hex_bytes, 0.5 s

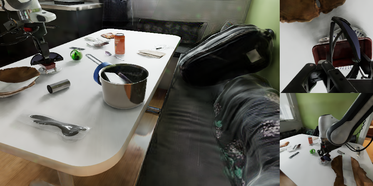R -420 296 778, 6 100 5, -63 0 77, 51. Camera 356, 2 50 86, 100 -4 0

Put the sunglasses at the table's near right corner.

7EF59A6CE80C805910E1A
